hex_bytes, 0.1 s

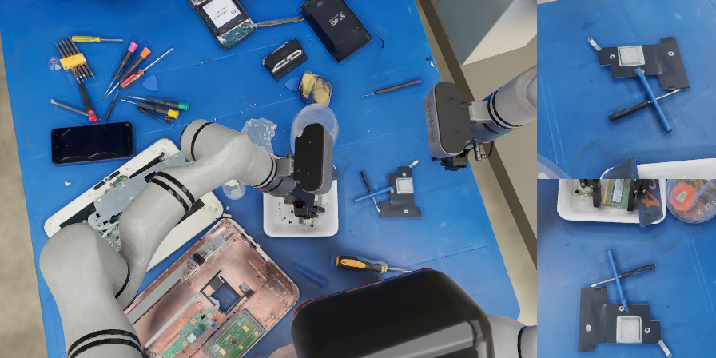R 286 868 256, -15 99 1, -7 -2 100, 19. L 87 938 189, 49 87 -3, -7 0 -100, 37. Camera 959, 0 97 23, 100 0 0

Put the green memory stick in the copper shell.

800800800800800800B0A7FB80580680080080069D
